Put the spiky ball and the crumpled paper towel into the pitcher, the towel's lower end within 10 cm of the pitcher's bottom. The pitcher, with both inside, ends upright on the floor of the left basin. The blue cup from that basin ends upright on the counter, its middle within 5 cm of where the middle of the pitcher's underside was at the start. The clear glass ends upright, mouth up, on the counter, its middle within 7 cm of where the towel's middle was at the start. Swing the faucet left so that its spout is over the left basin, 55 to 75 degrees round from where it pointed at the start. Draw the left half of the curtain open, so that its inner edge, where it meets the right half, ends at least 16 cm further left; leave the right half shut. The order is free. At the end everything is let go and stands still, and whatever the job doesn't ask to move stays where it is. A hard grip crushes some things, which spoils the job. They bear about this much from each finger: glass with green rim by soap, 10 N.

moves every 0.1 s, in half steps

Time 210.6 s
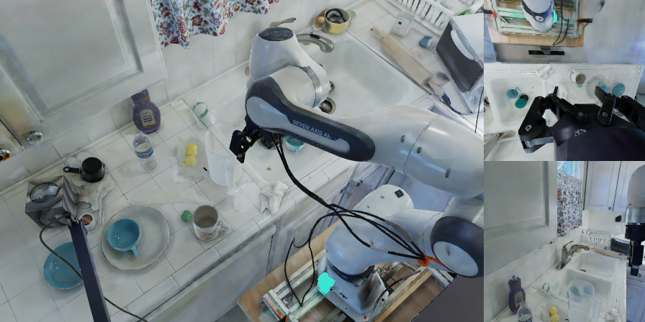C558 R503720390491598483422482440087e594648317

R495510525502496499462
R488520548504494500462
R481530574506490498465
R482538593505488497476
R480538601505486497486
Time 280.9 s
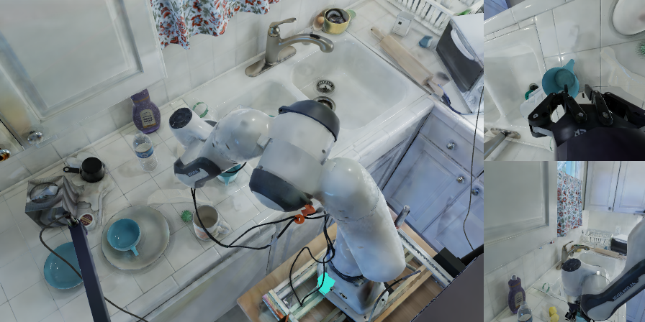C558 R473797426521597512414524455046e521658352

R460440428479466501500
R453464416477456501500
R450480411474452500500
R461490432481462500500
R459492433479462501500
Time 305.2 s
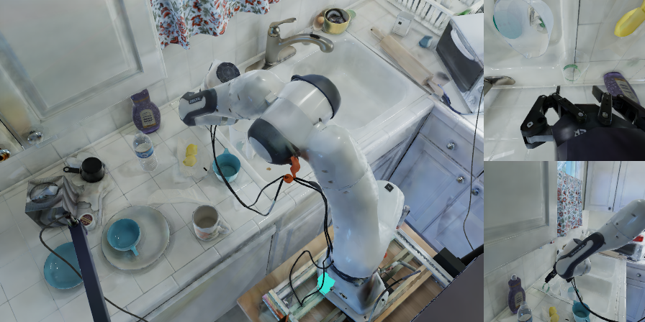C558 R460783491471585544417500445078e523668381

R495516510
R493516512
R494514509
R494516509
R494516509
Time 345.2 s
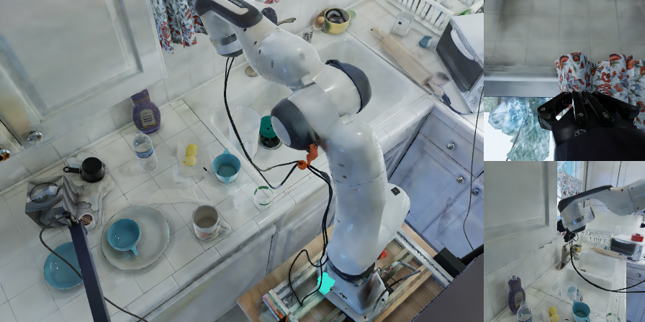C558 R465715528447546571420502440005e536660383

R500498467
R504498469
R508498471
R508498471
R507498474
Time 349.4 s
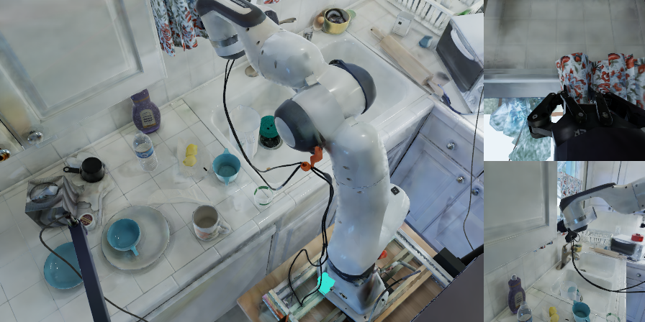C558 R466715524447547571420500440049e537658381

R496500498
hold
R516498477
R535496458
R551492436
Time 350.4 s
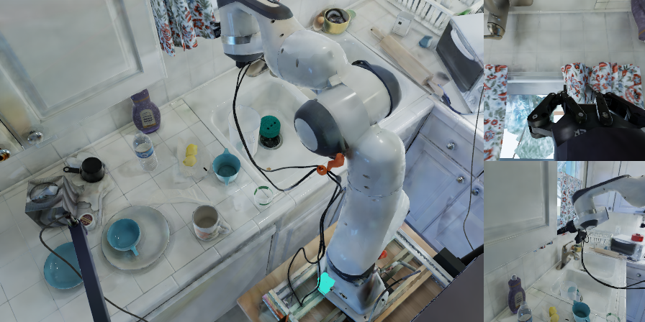C558 R478713512449546573418500442049e547650372

R553494413499494498500
R545496426499494498500
R540498436499494498500
R533498445
R528498451
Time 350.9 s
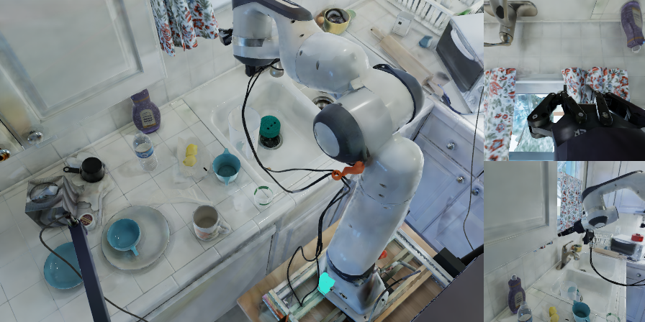C558 R484712504449547572419501442049e554645366

R524498456
R523498459
R523498461
R524496463
R520496468
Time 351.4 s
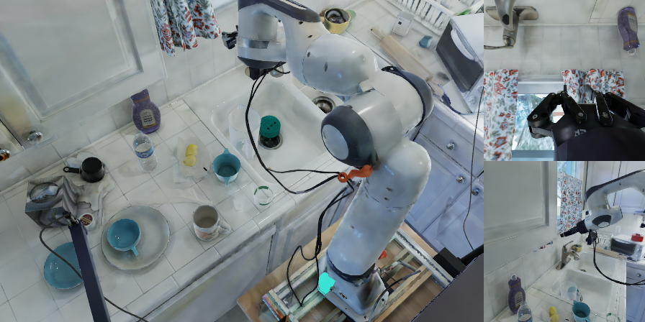C558 R487712500449547572419501441049e557644363

R516496473
R513498475
R510498479
R510498479
R508496483
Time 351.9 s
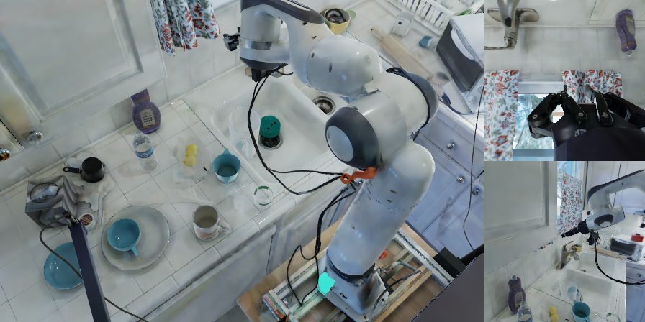C558 R488712498448547571419501441049e559643362

R506496487
R503496493
hold
hold
R496502505
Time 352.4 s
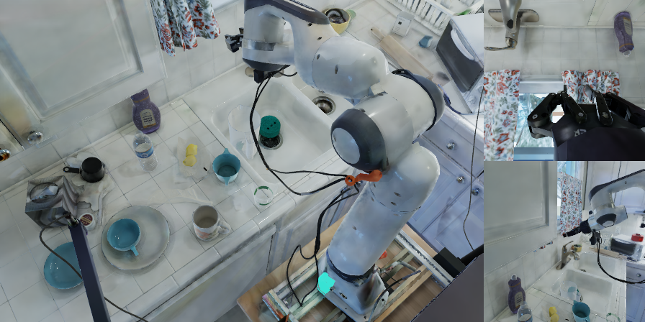C558 R489712496448547571420501440049e561643360

R496502505
R496502505
R498502504
R498504504
R499504506
R499504506
R499504506
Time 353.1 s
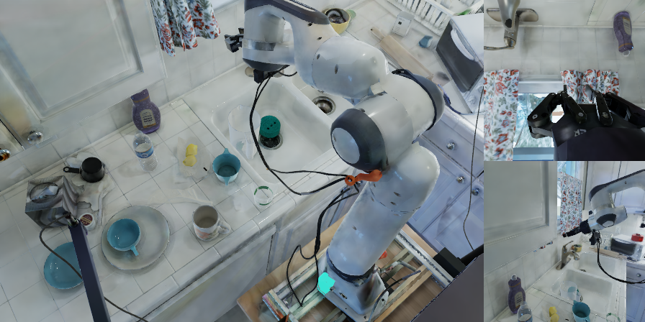C558 R488712497447547571420501440049e561643360

R500502504
R499500503
R499498503
R499498503
R499498503
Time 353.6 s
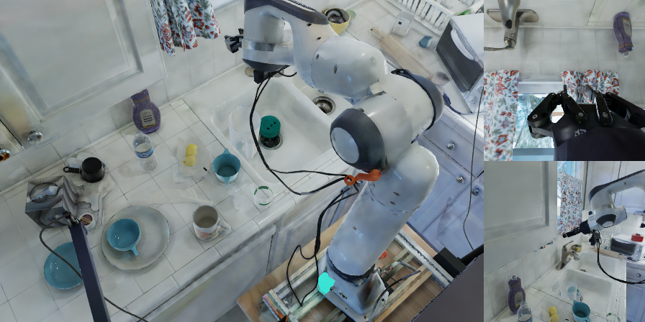C558 R488712497447547571420501440049e560643361

R499498503
R499498503
R499498503
hold
hold
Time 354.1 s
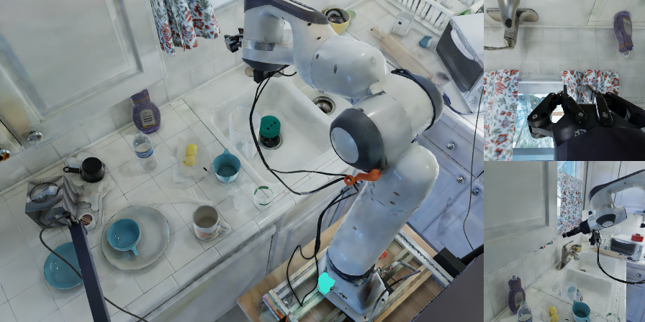C558 R488712497447547571420501440049e560643361

hold
hold
hold
hold
hold
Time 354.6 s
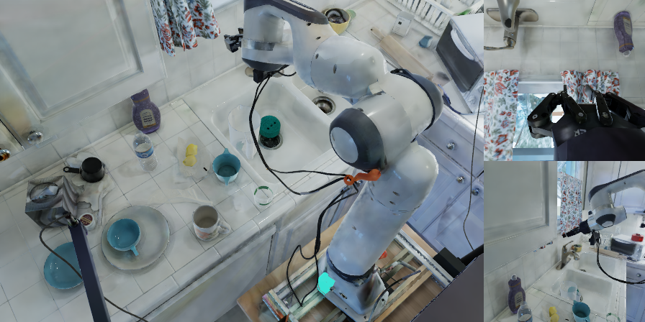C558 R488712497447547571420501440049e560643361

done
